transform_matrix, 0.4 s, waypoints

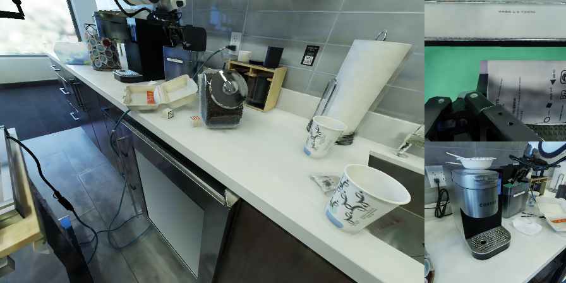R 841 133 224, 46 9 -88, -16 99 1, 69. Camera 202 -706 298, 64 54 -55, 68 -72 9
matrix: -0.872 -0.165 0.461 0.841 -0.140 0.986 0.088 0.133 -0.469 0.012 -0.883 0.224; gripper: 0.069

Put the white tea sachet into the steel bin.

matrix: -0.897 -0.156 0.414 0.849 -0.148 0.988 0.051 0.135 -0.417 -0.016 -0.909 0.193; gripper: 0.029
